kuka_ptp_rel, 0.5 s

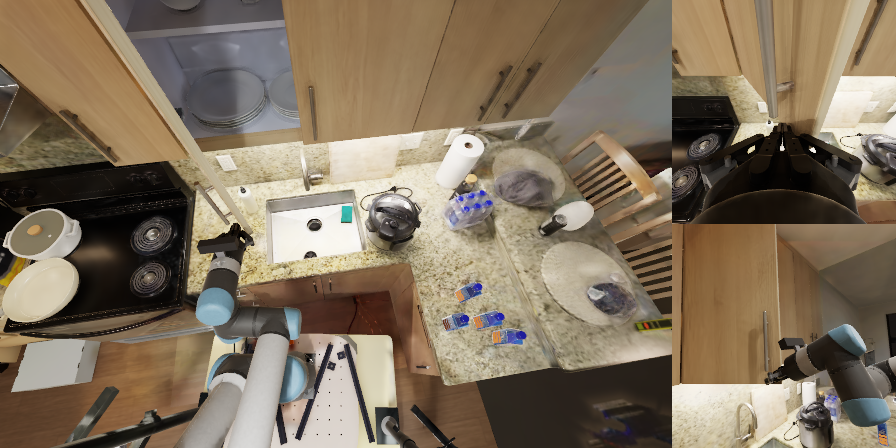R joints -182 -122 148 -181 -81 -4, 398 159 602, 90 12 -42, 14 -99 1, 1. Camera 36 -145 1347, 45 0 -89, 0 -100 0

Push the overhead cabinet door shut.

PTP_REL {A1 -5.43, A2 2.40, A3 -0.95, A4 -0.84, A5 4.88, A6 -2.45}
GRIP(0.0)
